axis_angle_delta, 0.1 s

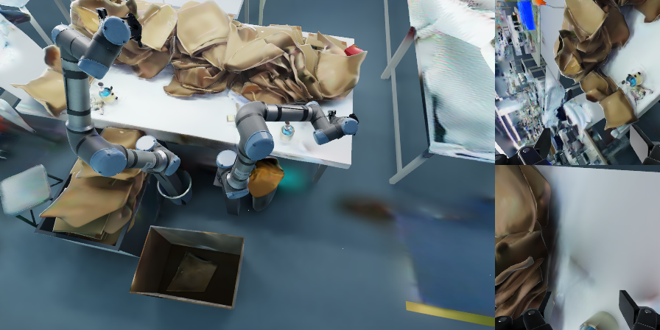R 331 -745 955, 61 13 -78, -73 -28 -62, 75. L 162 248 1495, 57 64 -52, -49 -24 -84, 88. Camera -621 -458 2162, 44 8 -89, 20 -98 1

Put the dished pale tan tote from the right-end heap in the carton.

right position: 11.8 -2.7 -0.6; rotation: 0.39 -0.47 -0.79 7.0; gripper: 7.5
left position: 0.0 0.0 0.0
